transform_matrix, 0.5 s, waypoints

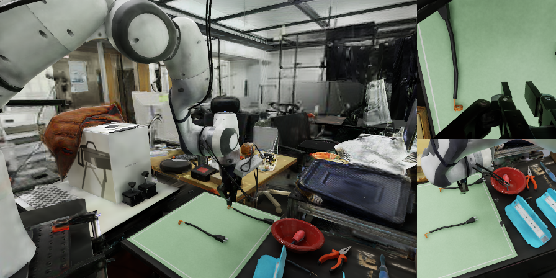R 657 59 118, 9 -1 -100, -96 -25 -9, 24. Camera 146 -540 552, 55 80 -23, 82 -57 -2
matrix: 0.246 -0.965 0.091 0.657 -0.969 -0.248 -0.007 0.059 0.030 -0.087 -0.996 0.118; gripper: 0.024

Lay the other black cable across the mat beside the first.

matrix: 0.282 -0.950 0.136 0.734 -0.959 -0.279 0.043 0.052 -0.003 -0.143 -0.990 0.104
